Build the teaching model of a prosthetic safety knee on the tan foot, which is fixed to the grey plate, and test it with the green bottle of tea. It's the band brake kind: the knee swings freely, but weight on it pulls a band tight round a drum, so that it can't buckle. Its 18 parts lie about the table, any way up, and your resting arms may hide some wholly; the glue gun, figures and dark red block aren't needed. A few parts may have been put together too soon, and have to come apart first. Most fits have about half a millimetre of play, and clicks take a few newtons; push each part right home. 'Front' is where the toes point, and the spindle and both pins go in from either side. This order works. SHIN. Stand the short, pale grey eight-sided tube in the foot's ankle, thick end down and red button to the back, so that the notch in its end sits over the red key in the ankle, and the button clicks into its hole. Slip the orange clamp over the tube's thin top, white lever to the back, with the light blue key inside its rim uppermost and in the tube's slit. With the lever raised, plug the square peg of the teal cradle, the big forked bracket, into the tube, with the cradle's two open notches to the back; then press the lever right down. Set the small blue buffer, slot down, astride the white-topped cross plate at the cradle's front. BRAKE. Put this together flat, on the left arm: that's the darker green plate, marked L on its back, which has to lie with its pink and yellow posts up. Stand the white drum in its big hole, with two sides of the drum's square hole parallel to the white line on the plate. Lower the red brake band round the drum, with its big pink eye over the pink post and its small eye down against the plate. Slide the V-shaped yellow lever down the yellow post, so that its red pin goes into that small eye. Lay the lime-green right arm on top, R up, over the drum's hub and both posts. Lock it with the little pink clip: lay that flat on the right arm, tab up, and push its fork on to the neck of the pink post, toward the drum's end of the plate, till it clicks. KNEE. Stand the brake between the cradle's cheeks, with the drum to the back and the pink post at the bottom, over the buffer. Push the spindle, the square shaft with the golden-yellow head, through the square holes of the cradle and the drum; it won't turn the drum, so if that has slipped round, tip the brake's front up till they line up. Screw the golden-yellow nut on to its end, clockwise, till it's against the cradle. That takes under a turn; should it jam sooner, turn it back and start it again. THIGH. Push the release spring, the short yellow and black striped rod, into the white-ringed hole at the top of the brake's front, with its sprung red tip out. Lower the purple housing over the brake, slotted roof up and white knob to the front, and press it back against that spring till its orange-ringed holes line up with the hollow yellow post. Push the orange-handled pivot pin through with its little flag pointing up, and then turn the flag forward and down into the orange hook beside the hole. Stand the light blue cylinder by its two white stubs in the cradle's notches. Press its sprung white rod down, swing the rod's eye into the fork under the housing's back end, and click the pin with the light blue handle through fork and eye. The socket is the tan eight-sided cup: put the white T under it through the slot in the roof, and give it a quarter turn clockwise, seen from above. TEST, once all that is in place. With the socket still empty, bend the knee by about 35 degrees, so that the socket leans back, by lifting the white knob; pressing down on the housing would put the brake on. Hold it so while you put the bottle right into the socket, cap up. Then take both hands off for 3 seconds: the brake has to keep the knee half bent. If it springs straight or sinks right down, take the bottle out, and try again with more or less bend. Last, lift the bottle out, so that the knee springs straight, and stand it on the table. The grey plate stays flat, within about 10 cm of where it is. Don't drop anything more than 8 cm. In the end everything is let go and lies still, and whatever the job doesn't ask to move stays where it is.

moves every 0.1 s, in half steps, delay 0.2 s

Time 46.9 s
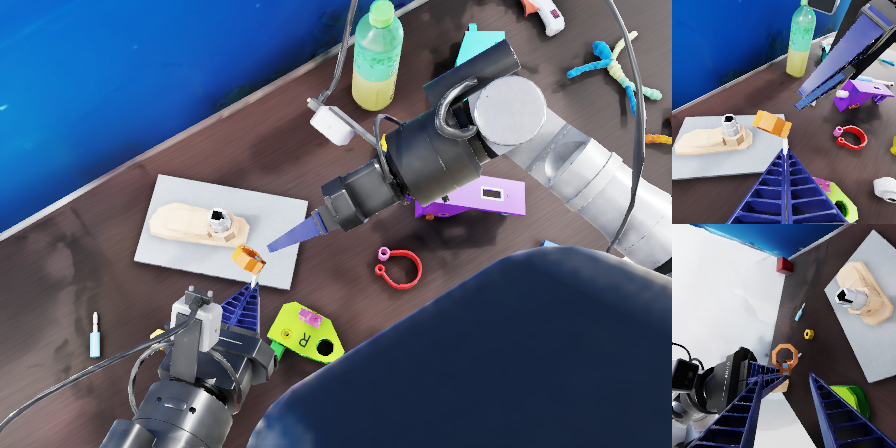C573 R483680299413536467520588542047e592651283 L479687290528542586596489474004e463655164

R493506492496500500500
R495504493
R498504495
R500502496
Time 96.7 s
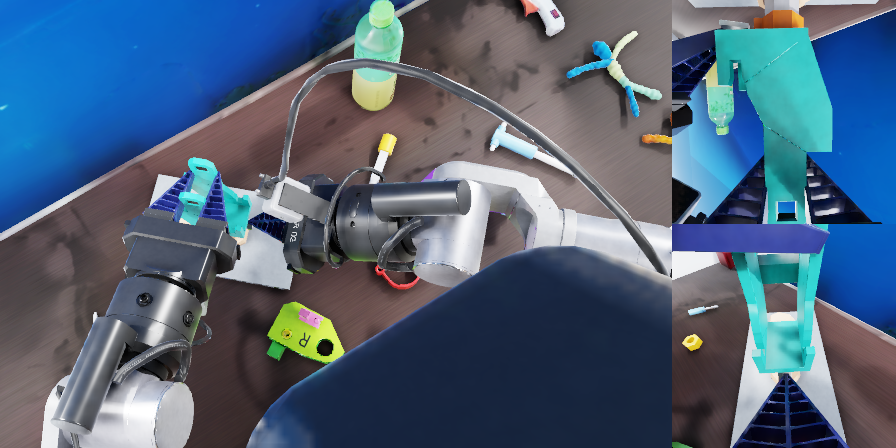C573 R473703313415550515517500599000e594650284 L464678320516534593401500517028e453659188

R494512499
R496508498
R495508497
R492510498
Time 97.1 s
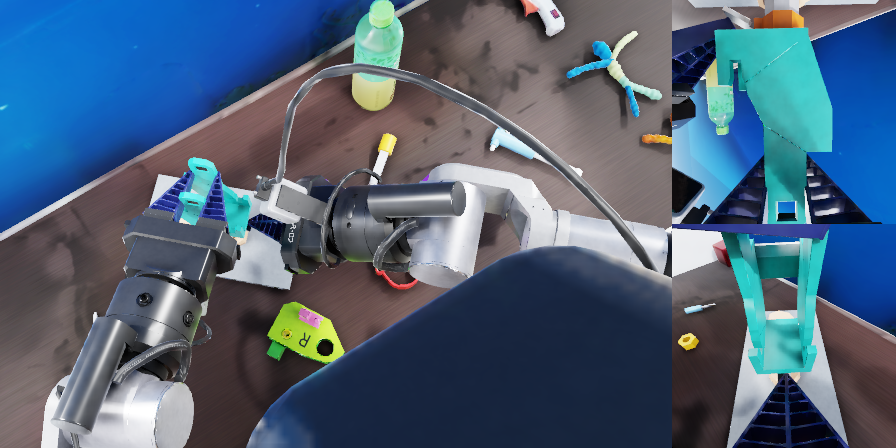C573 R472705313415550515517499599000e592650284 L464678320516534593401500517028e453659188

R495506497
R495504497
R492506498
R492506498
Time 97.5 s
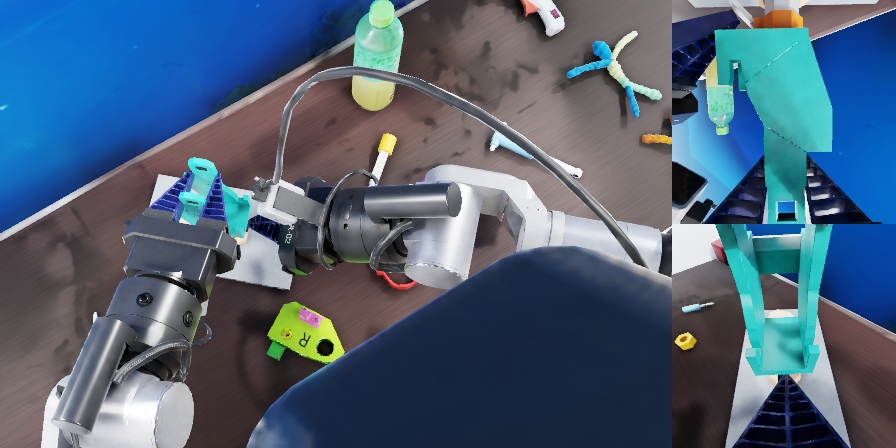C573 R471706313415550515517499598000e591650284 L464678320516534593401500517028e453659188

R494504499
R494502499
R495502497
R495500497
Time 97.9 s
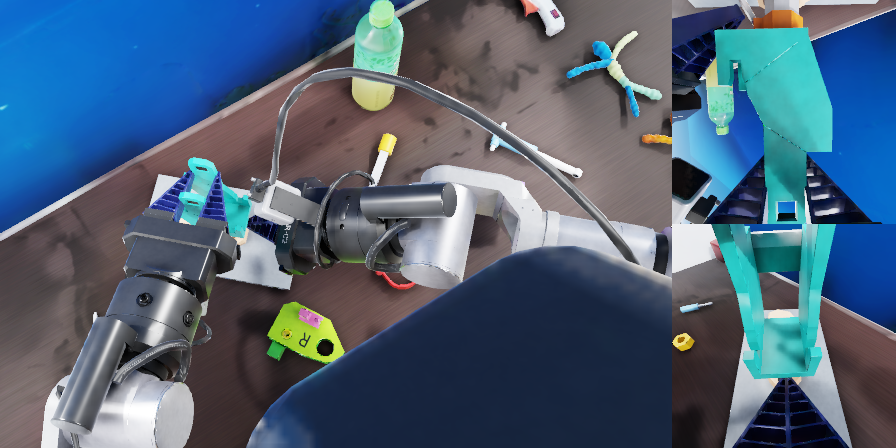C573 R470707314415550515517499599000e590651284 L464678320516534593401500517028e453659188

R496500498
hold
hold
hold
hold
R496500498
R496500498
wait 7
L500498500501500498514
L499496502501500498512
L499496502500502500510
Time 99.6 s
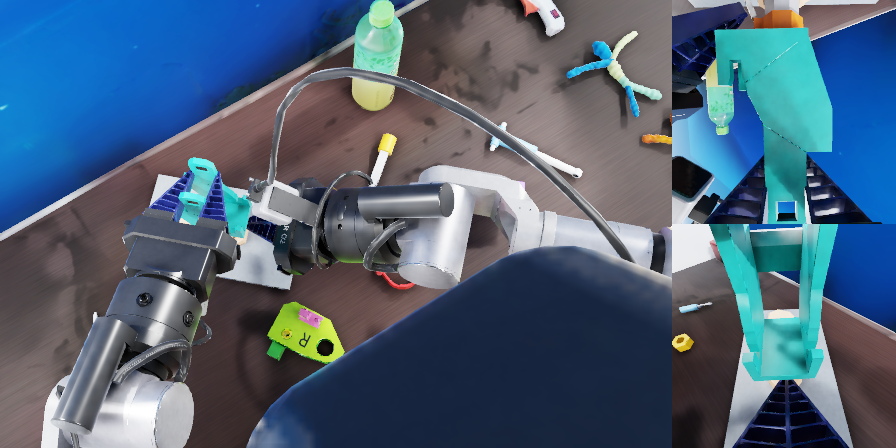C573 R469707314415550515517500598000e589651284 L464678320516534593401500517028e453659188

L498490504
L498490504
L501490503
L500490504
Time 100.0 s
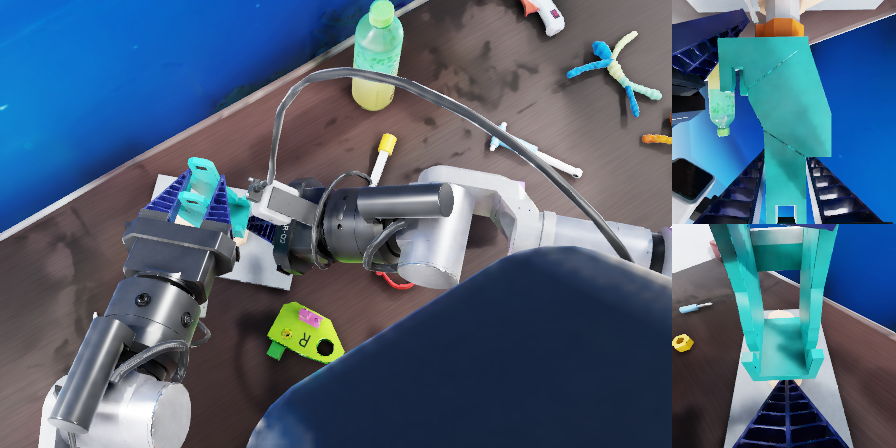C573 R469707314415550515517500598000e589651284 L464678320516535592402501517039e452659188

L498490504
L499494502
hold
hold
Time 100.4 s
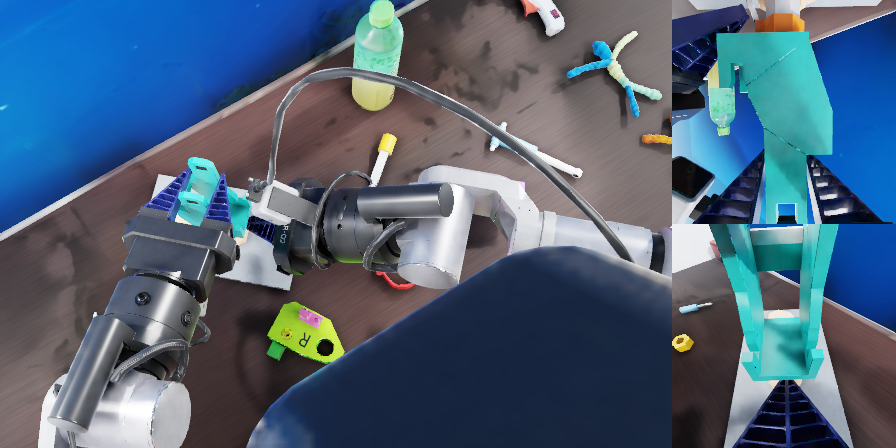C573 R469707314415550515517500598000e589651284 L464678320517535592402501517039e452659188

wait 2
R515490496
R532480493
R545476495
R546476493
R556484494500502500540 L496492480
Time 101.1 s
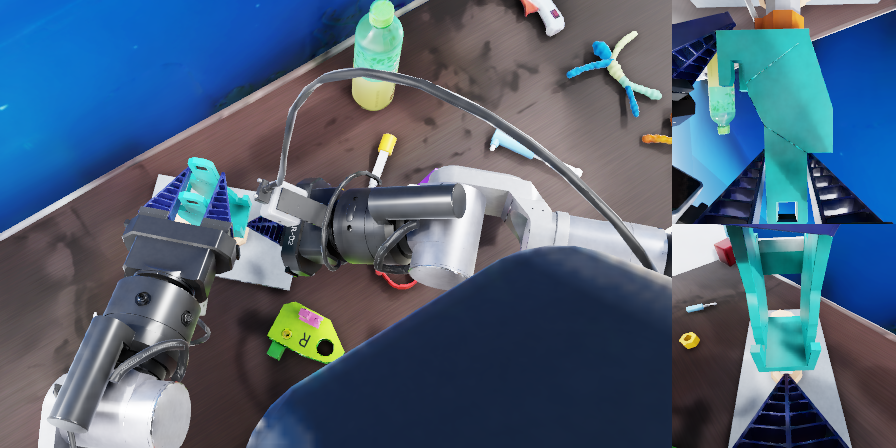C573 R472705313415550515517499599000e592650284 L464677320517535592402501518039e452659188

R569492495500504500540 L492484461
R555496497500504500540 L494490466
R553494496499504502523 L497490465
R563492497499504502509 L496488458
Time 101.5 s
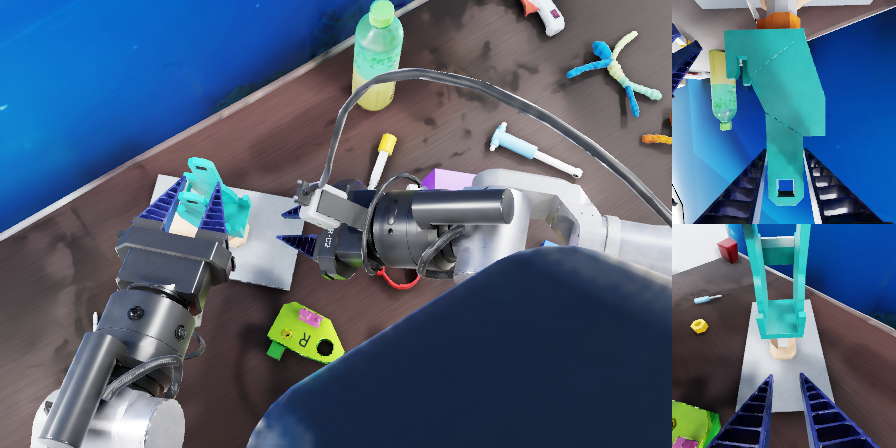C573 R484702311415550516518499598035e604645281 L463675316517534592402500518039e451658183

R555498497 L494492466
R553496496499504502500 L508502475493500501500
R563492497 L519510474490502502500
R578498495500504500500 L525510472490504502500
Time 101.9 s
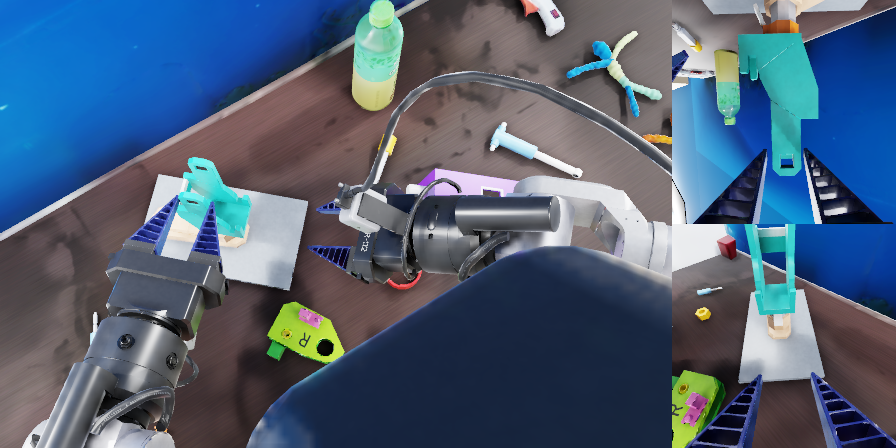C573 R494701311415549518520499598050e613639278 L463674309517535592402500518039e451656177

R550494497 L518510480493504501500
R554496495500504500500 L528520483488504503487
R563492497 L543532480480506506487e532514507
R578498495500504500500 L557532478480508506492
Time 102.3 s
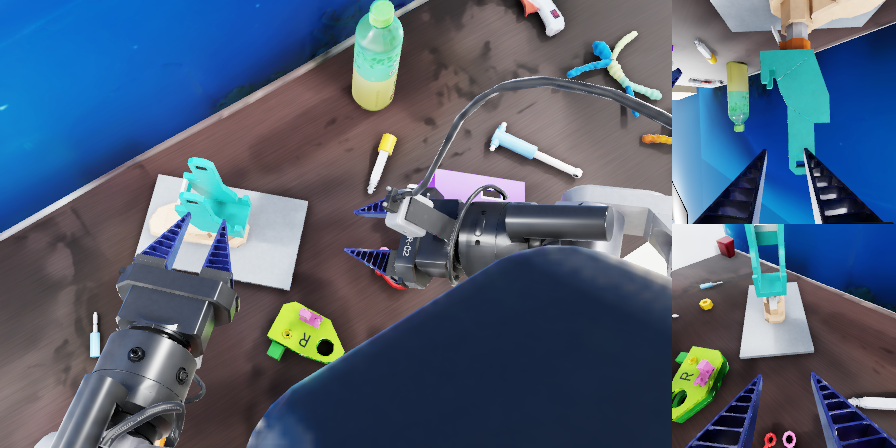C573 R507700310414548520522499597050e621631276 L466676305518542589402499520037e453656175

R551498496 L537520487487506505500
R552500494498504499500 L536524484485506504500
R563498497499504502500 L543532480481506507500
R578502495499504502500 L553534477480508506500
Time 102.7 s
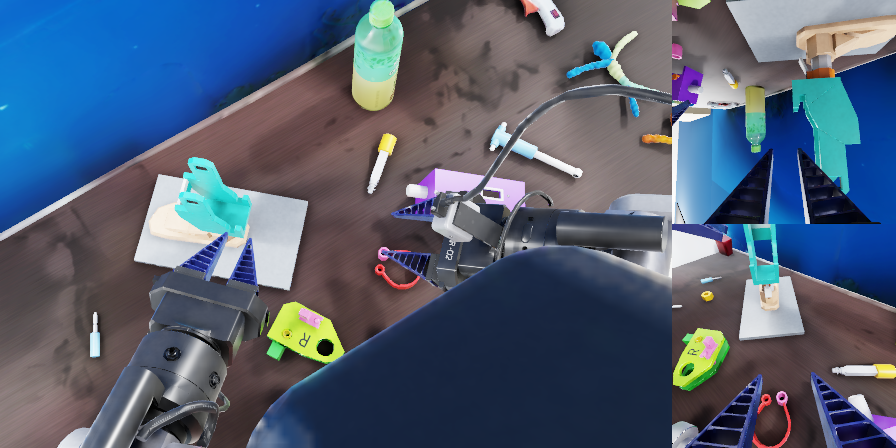C573 R519699309415547522525499597050e628621275 L474682301519554582403498524027e458658176

R554506495 L536520484486506502500
R552512494498504499500 L521520479488506503500
R563514494 L516528466481508507500
R579522491499504497500 L516536457477508507500
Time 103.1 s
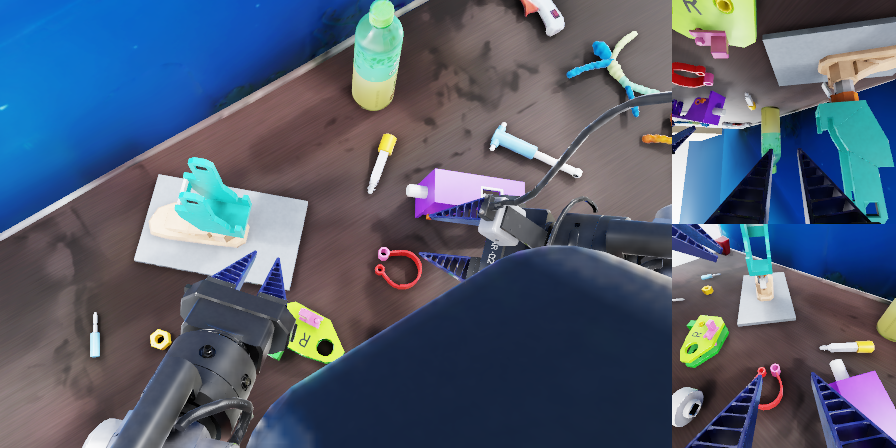C573 R530698308414545524527499596050e631613275 L482688297521564574404498529027e460660179

R554516495 L510520474487506505500
R552518494500504500500 L500522467487506505500
R560518495 L492528452481508507500
R577528492498504499500 L490534442479508508500
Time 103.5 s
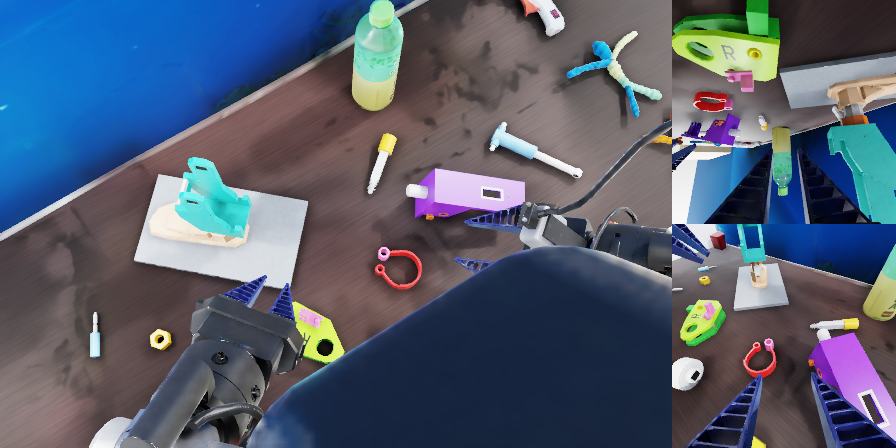C573 R542701308415545526529499596050e632608275 L484693290521573565406498533027e459659179

R553518496 L493522463486506507500
R554518495498504499500 L493522463485506504500
R563518494 L494528453482506505500
R577526492500504500500 L488534446479506508500
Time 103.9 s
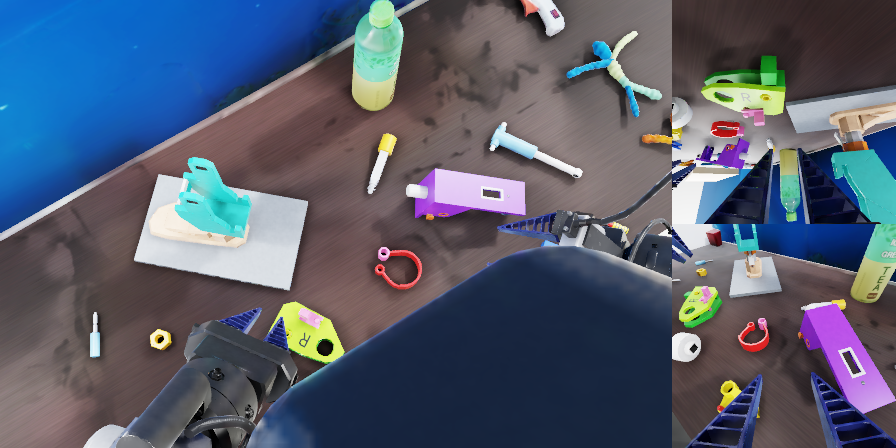C573 R553704307415544528532500595050e633608274 L482699280521582554408498538027e456658177

R551518496 L493524463486506507500
R549518495500504500500 L499526479489504504500
R551516496 L501530485492504503500
R554520495499504497500 L499532484492502503500
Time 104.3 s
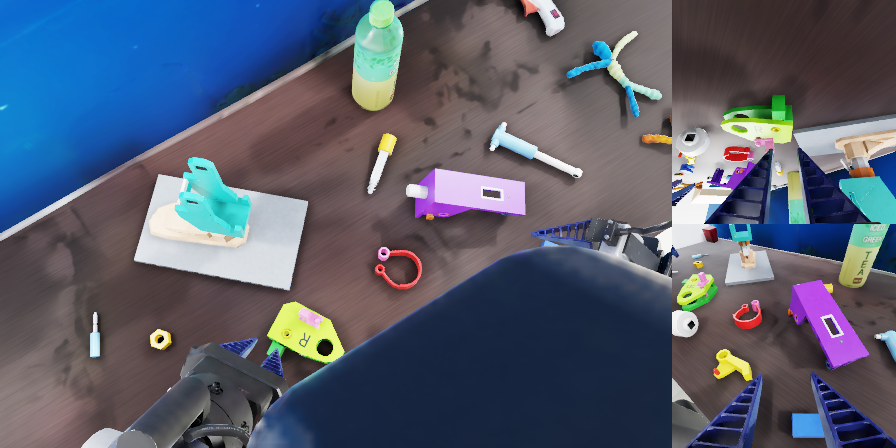C573 R564708306415543530533500594050e633609272 L481703273519587544409499542027e453657176

R541514498 L500526487493502501500e512504497
R533510496 L501524489493502501500e512504499
R520508496 L501514494
R511510501499502502500 L500506496
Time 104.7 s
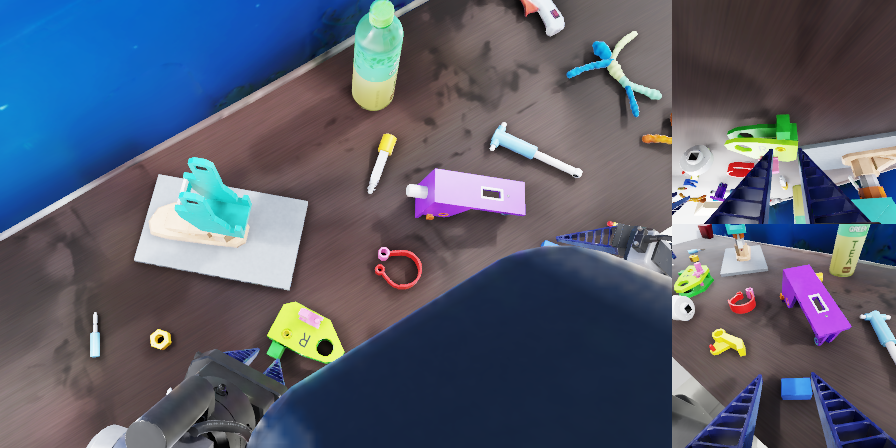C573 R574711305416543532535499594050e633611270 L481709270519590539410500544027e454657176

R508512502
R510514503
R510512503
R508510502
